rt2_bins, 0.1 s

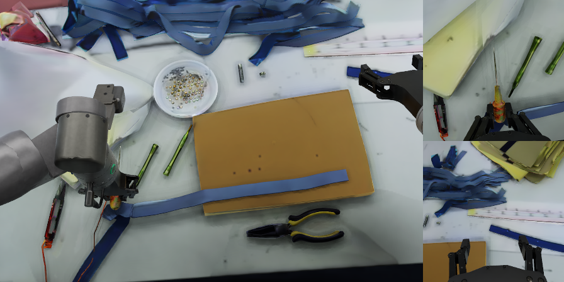R 466 -245 165, 80 7 -60, 10 -99 2, 72. L 341 186 31, -1 0 -100, -9 -100 0, 18. Camera 120 49 856, 34 -3 -94, -8 -100 0

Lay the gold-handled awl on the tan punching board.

0 128 128 128 128 128 128 0 129 128 130 129 128 126 241
